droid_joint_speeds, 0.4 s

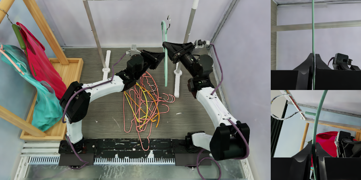R joints 7 68 50 33 -26 92, 363 -148 410, 80 55 22, 23 7 -97, 7. L joints -50 109 82 27 -12 -87, 396 -150 310, 80 -60 -2, -2 -6 100, 4. Camera -169 -21 941, 49 1 -87, 0 -100 -1

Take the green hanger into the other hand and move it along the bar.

[-0.01, 0.00, -0.01, 0.01, -0.03, 0.03, 1.00, 0.00, 0.00, -0.01, -0.01, 0.00, 0.02, 0.64]
